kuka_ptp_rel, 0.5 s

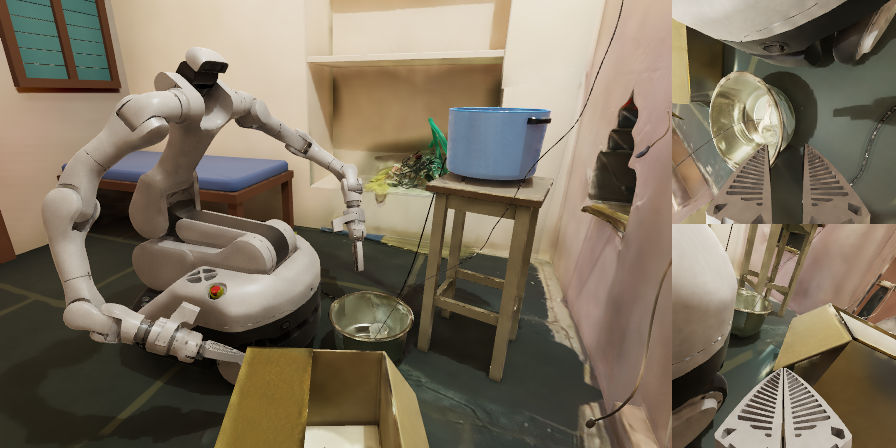R joints -94 -33 4 -67 -1 51 13, 280 -327 226, 82 40 -41, 55 -76 36, 0. L joints 39 67 37 -88 48 -42 -27, 438 261 245, 25 -43 -87, -43 75 -50, 50. Camera 790 -981 899, -32 88 -34, 94 34 0

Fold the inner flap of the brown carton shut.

R: PTP_REL {A1 0.66, A2 0.03, A3 -0.56, A4 -0.17, A5 -0.67, A6 -1.11, A7 0.39}
L: GRIP(51.4)
